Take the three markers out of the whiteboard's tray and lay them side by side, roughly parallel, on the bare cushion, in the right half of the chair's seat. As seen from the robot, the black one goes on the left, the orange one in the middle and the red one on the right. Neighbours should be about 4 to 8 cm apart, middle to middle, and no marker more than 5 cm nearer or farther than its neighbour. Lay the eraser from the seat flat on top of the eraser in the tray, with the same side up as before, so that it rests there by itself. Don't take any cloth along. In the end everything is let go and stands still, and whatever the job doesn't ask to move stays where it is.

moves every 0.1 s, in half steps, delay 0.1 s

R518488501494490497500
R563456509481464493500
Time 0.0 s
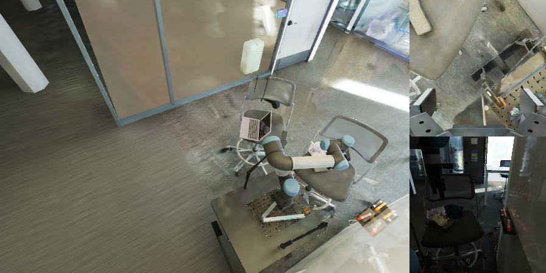C551 R737843463500600500475500403085

R627414528460430485500
R692378563441398478500
R668394561448410481500
R692384600441400478500
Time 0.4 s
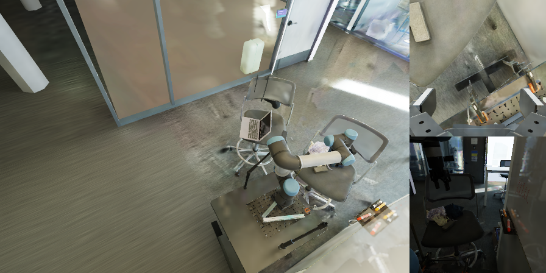C551 R752833466509598484504484401085

R686392625443406480500
R659408625448418481500
R615434599462440487500
R569462569477462492500
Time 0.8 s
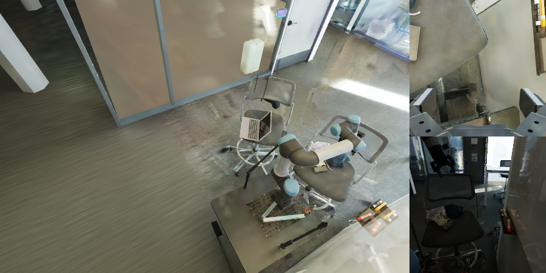C551 R773820479525592469535462415085

R536482539487480496500
R517492521494490499500
R509498510
R503500507
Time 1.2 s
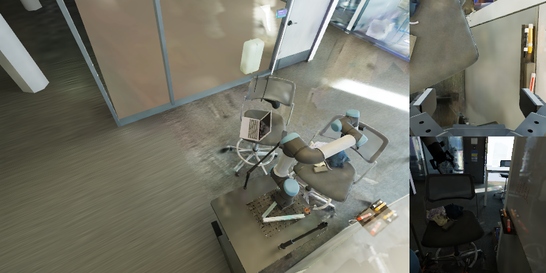C551 R777818483530589467541456420085

hold
hold
hold
hold
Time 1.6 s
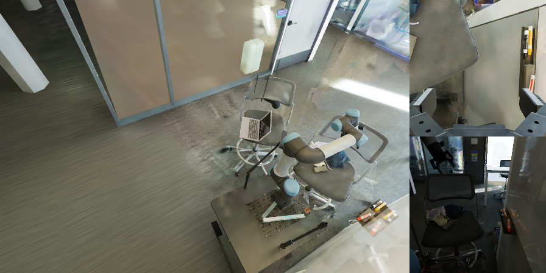C551 R778818484530589467542456421085

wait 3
R506508491
R528530468502504502500
R556560432501506506500
R589598385502508511500
R611638334504512515500
R594618356504510513500
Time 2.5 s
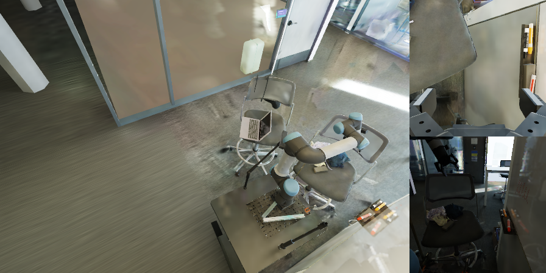C551 R785826475526590466542458419085

R596642316506510515500
R592662278508512515500
R570634313508510514500
R563656275510512514500
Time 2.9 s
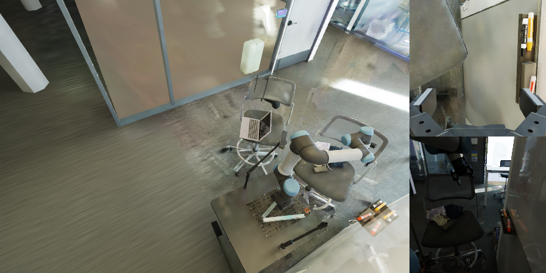C551 R797843453519593468540463416085

R539616330507508509500
R527638292509510510500
R510656260510510510500
R503628302509508508500
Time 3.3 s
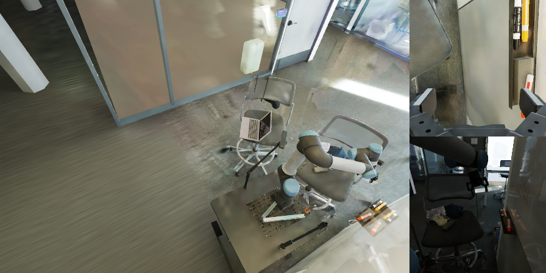C551 R802858429513595470538467414085

R486638283509510506500
R468636284509510506500
R470606331508508503500
R459604337508506503500
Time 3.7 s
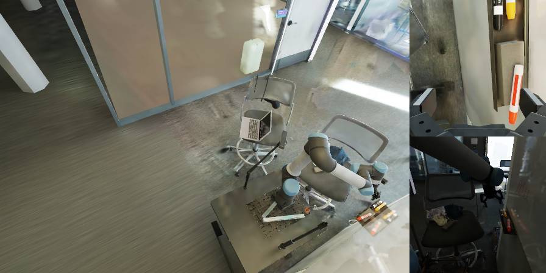C551 R801875404510596474536472411085

R457590359508506501500
R461574386506504501500
R469552420
R480532450
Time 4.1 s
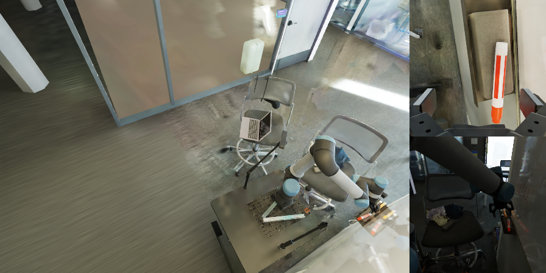C551 R796884388509597476534475409085

R488518474
R492510486
R495508493
R497506495
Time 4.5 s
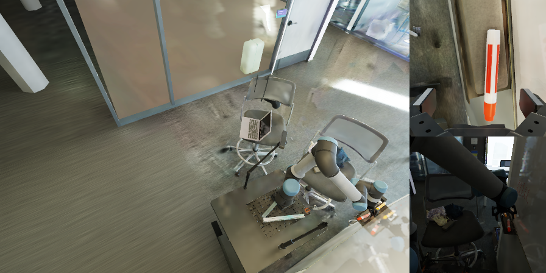C551 R795886385509597477534475409085

R499504496
hold
hold
hold
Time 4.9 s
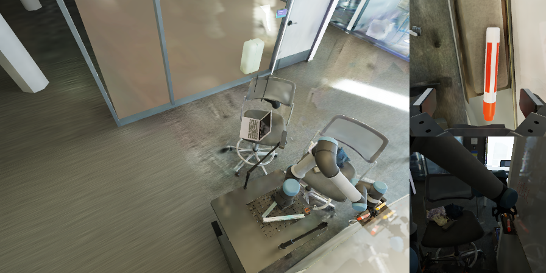C551 R794887385508597477534475409085

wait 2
R505502493500502500460
R511504486500504500460
R516504478500504500460
R519504471
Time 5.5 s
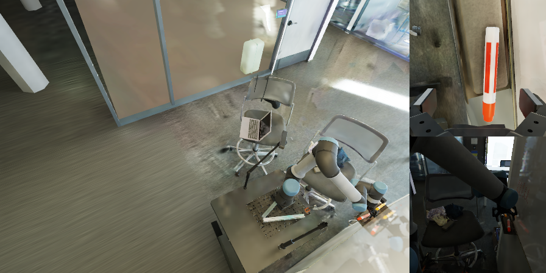C551 R795887384508597477533475409070

R517508474500504500460
R514510480500504500467
R511516486500502498479
R508518487498502498480
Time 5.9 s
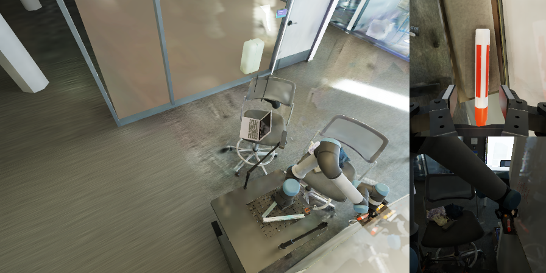C551 R796889381507597477532476408031

R508520489498500498493
R506520491
R503520492
R501518494
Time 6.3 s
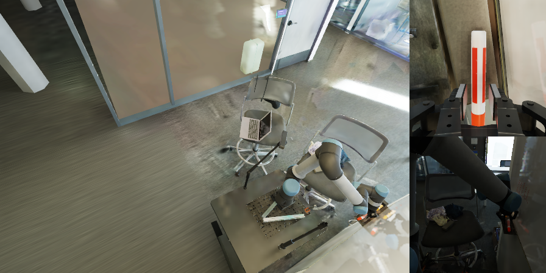C551 R797891380508597476532475408024

R501514496
R500510498
R500506498
R500504498
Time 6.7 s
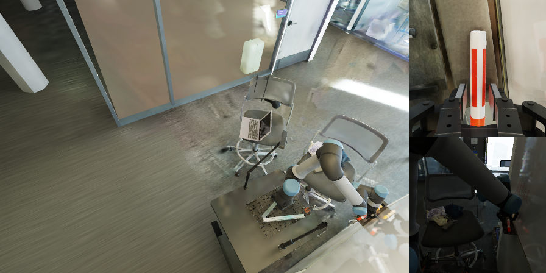C551 R798893380508597476532475409024

hold
hold
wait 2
R500500500500500500476
R500500500500500500476
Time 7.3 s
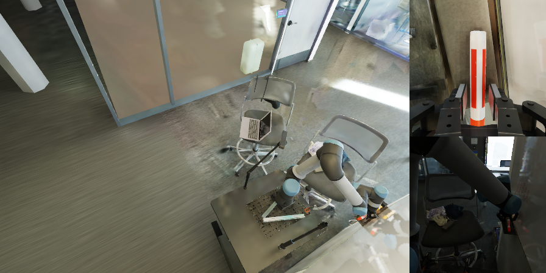C551 R798893379508597476532475409024

R500500500500500500476
hold
R500498502500500500485
R498494502500500500485
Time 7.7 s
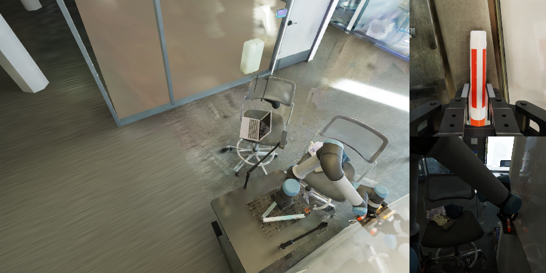C551 R798893379508597476532475409015

R497488504500500500485
R497480504
R497474506
R497468506
R499460506
R501454508
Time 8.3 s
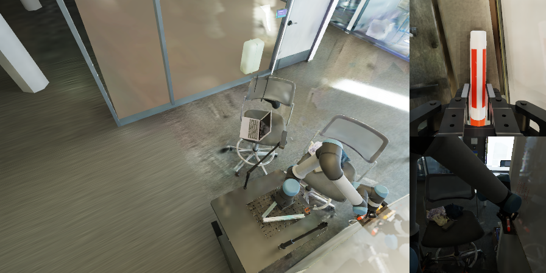C551 R797891380508597476532475408015

R501448508
R500446510
R503456509
R503466507
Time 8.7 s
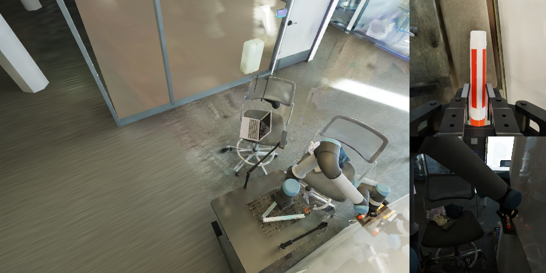C551 R796886381508597476532475408015

R503476505
R506482503
R506486503
R506488503
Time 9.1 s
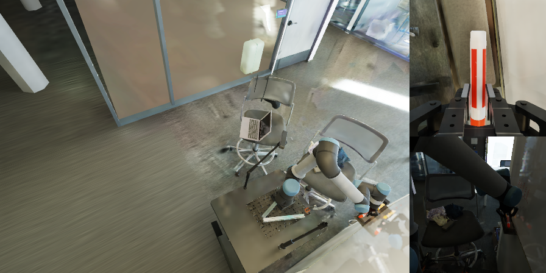C551 R796884381508597476532475408015

R504492503
R502496500
hold
hold
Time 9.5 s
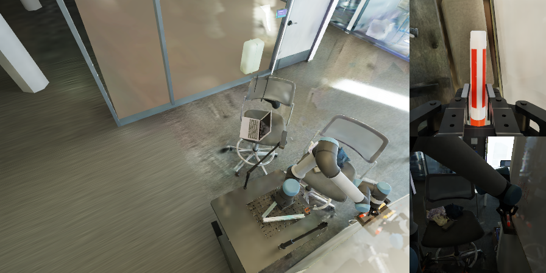C551 R797883381509597476532475409015

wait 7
R509514520
R537546571502498500490
R570594652504496499490
R593644743507494497490
R581626717507496497490
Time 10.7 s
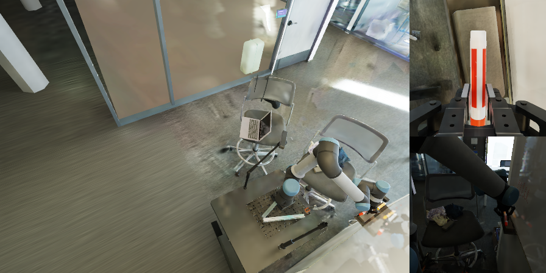C551 R802890392509597477532475409015

R557596668505496497490
R547618713505496497490
R533650771507494495490
R525630737505494497490
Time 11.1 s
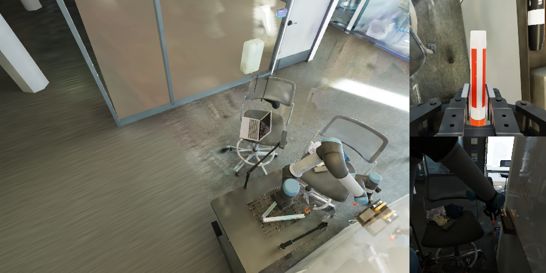C551 R810904417511597480534477409015

R514600683505496497490
R496610700505496497490
R483616710505496497490
R482598676
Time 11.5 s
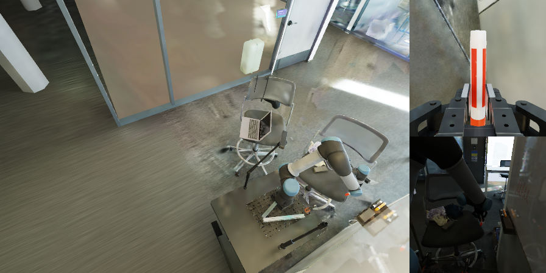C551 R811919443513598482535479409015

R478584651
R483554599
R490534561
R494518534
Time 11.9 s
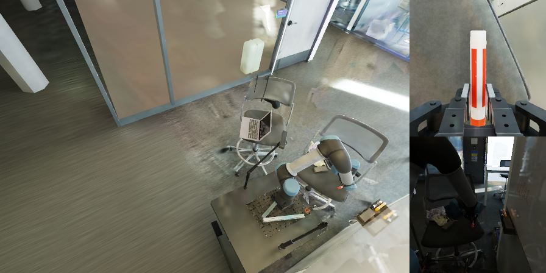C551 R808928459513598483536479409015

R497508518
R500504510
R501502506
R501502504
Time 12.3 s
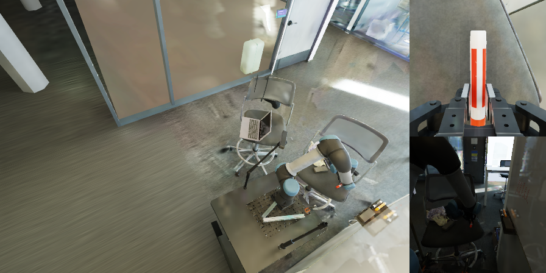C551 R808929461513598483536479409015

hold
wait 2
R500508498
R501516496500498502490
R501526496
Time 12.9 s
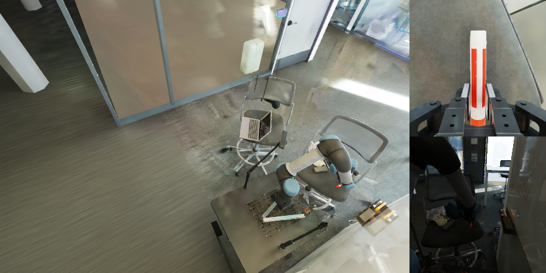C551 R808930462514598483536479409015

R501530494
R501526496
R501524494
R501522494
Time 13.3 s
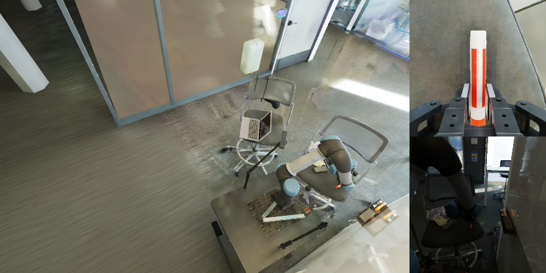C551 R808933462513598483537479409015

R501518494
R501516494
R501512494
R501508494
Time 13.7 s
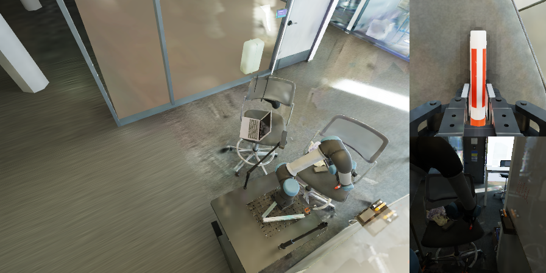C551 R808935462513598483537479409015

R501506494500500500515
R501504494500500500515
R501502494500500500515
R501500496500500500515
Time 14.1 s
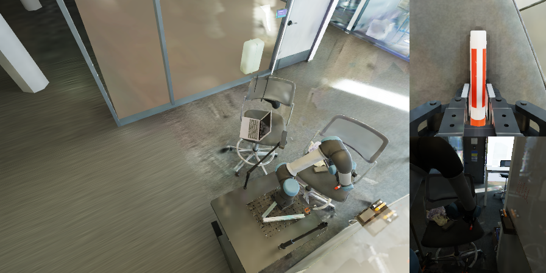C551 R808936461513598483537479410022

R498496498500500500508
R498494502
R495488503
R495480505
R495474505500500500540
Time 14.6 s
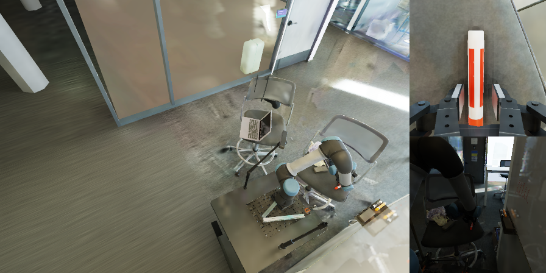C551 R809936461513598483537479410030

R493468507500500500540
R492464509500500500540
R490460510500500500539
R492466511500500500525
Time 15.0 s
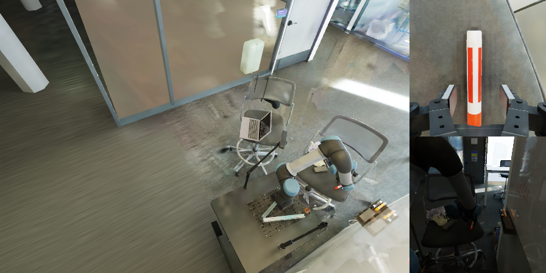C551 R808932461513598483537479409058

R492474509500500500512
R495482507
R495488507
R495492507
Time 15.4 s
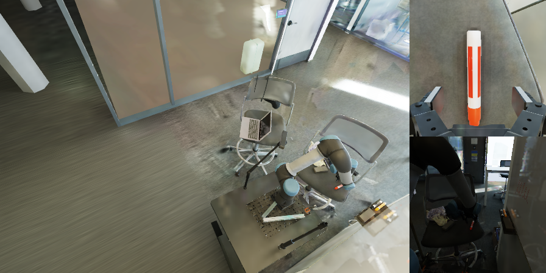C551 R808930461513598483537479409070

R495494507
R495494505
R497496504
hold
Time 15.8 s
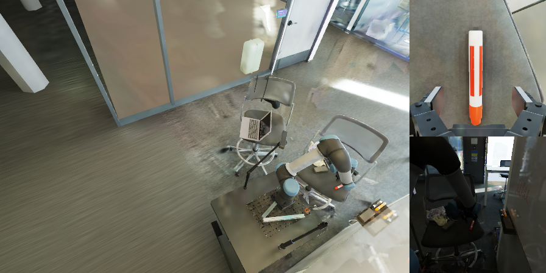C551 R807929462513598483537479409070

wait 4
R496502511500502500500
R483500542498506502500
R461498587497512506500
R434494635493520507500
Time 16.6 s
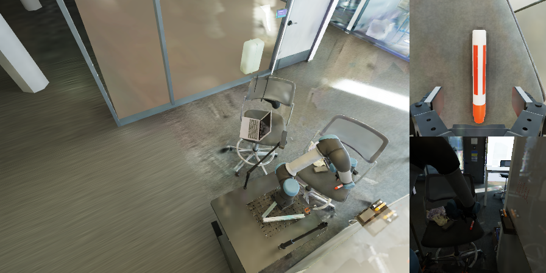C551 R806929465512598482536479409070

R409488675489526506500
R385480700485530506500
R369476707482530501500
R363472696480530499500
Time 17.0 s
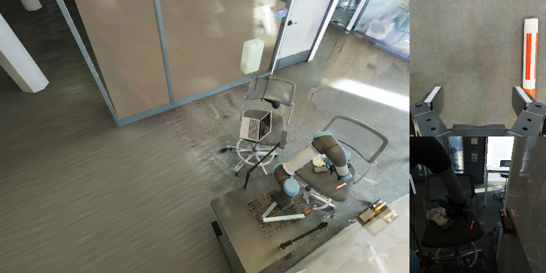C551 R794928486507597477526476407070

R372472667482526497500
R397476627487520496500
R431482584490512496500
R461488548494506497500
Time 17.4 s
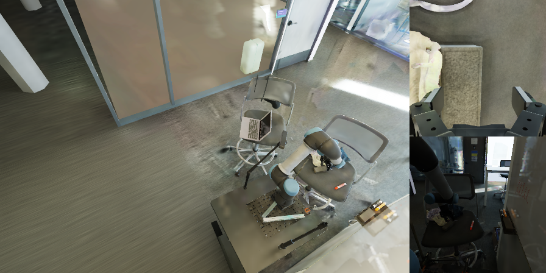C551 R780926505505595469517469407070

R482492525
R494494513
R501496508
R503496505
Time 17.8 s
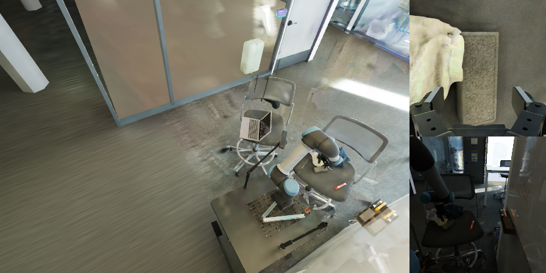C551 R777925508505594468516467407070

R503496505
R504498503
hold
hold
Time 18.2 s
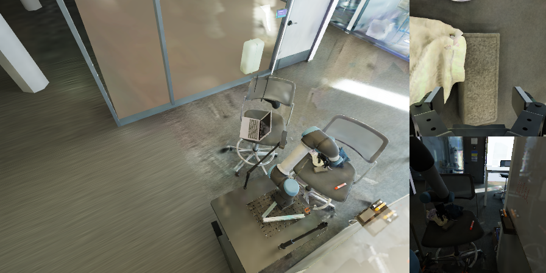C551 R777924508505595468515467407070

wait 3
R489502496
R479502494
R469504491
R461506489
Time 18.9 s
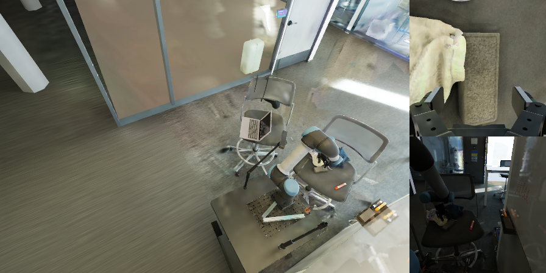C551 R776924508505595468515467407070

R458512487
R458520485500498500500
R466518488
R468522486
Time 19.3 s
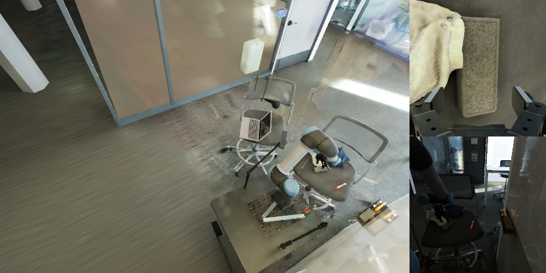C551 R772926506506595468516467407070

R470524487
R476528486
R480532484
R486534485
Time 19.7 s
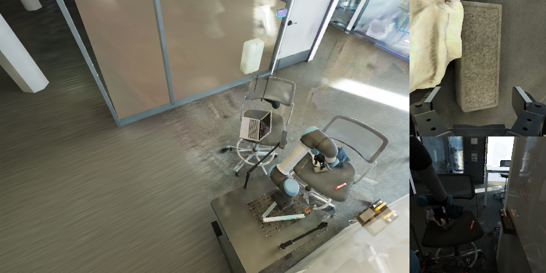C551 R769928505506595468516467407070

R491538484
R492538485
R495540483
R497538483
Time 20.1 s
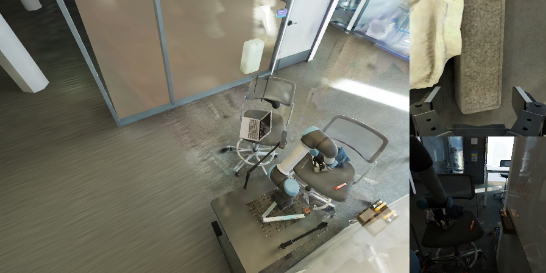C551 R768932504506595468516468407070

R497536483
R498530486
R498526487
R498520489
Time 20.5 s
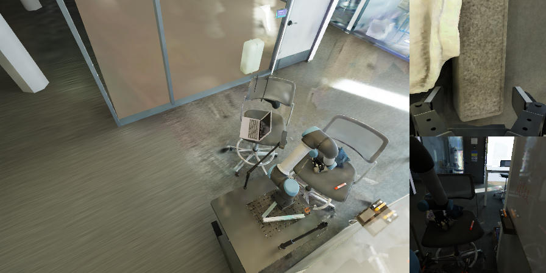C551 R769935503506595468516468407070

R495516491
R495514491
R495512493
R495510493498500502460
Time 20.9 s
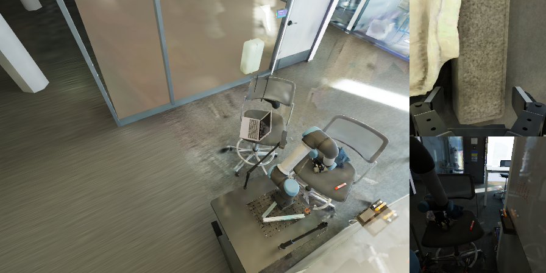C551 R769936503507595468516468407070

R495510493498500502460
R495510493498500502460
R497508493
R497506495500500500460
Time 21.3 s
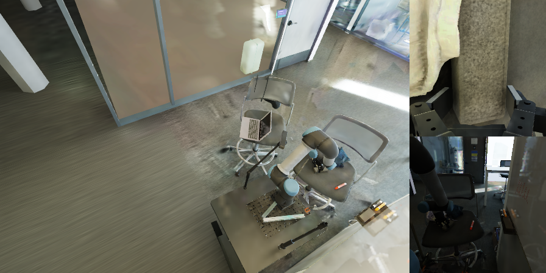C551 R768937502506594468516467407050

R496500497500500500460
R496496497500500500460
R497492495500500502460
R497486493
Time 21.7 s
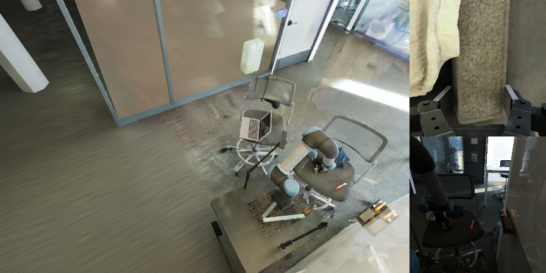C551 R768936502507594468516467407049

R497480493
R497474491
R498472489500500500460
R499464492500500500460
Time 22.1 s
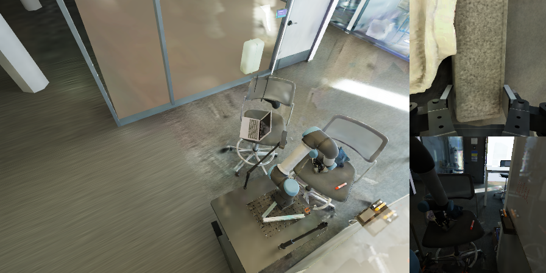C551 R768935501506594467517467407047

R501458492500500500460
R503454494
R505450495
R505460497
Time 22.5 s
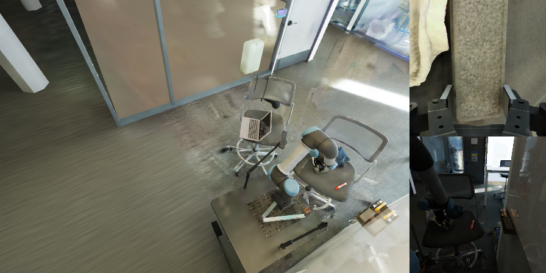C551 R768931500505594467517467407047

R504468499
R506478501
R506484503
R506488503
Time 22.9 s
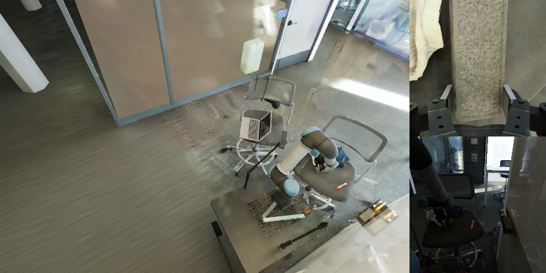C551 R768928499505594467517467407047

R506488503
R506490503
R506492503
R504496503
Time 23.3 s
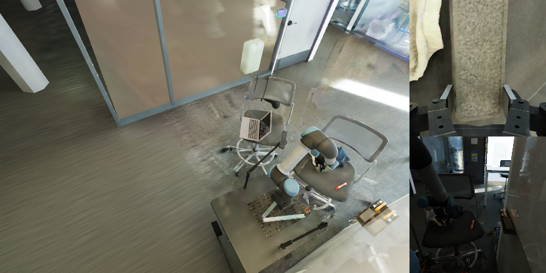C551 R768927500506594467517467407047

hold
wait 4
R503500494
R516494480502500500490
R535484459504498503490
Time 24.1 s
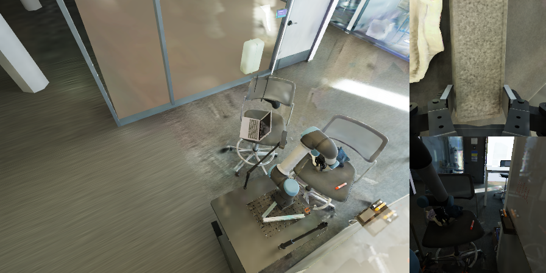C551 R769926500506594467517467407046

R558470433506494503490
R580458400507492505490
R597446368509490506490
R609434336509486506490
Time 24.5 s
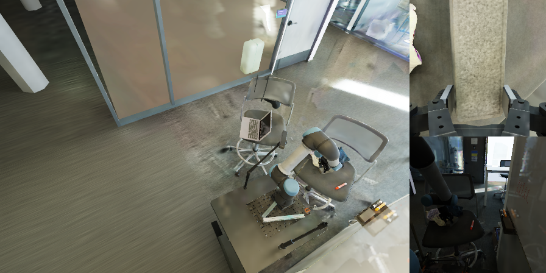C551 R777922491505595470519470407047

R614424306509484506490
R613416278510482504490
R583434321508486503490
R576428304508486501490
